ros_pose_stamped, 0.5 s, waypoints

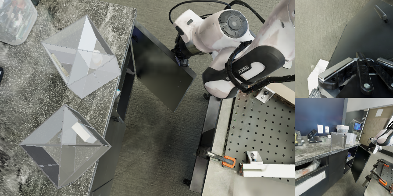R 547 -165 318, 34 -9 -94, -27 94 -19, 2. Camera 533 205 1208, 6 -20 -98, -96 -30 0
pose: {position: {x: 0.5473, y: -0.1648, z: 0.3181}, orientation: {x: -0.151, y: 0.972, z: -0.071, w: 0.163}}
gripper: {position: 0.0020}

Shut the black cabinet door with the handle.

pose: {position: {x: 0.5748, y: -0.0887, z: 0.3191}, orientation: {x: -0.207, y: 0.956, z: -0.068, w: 0.195}}
gripper: {position: 0.0025}
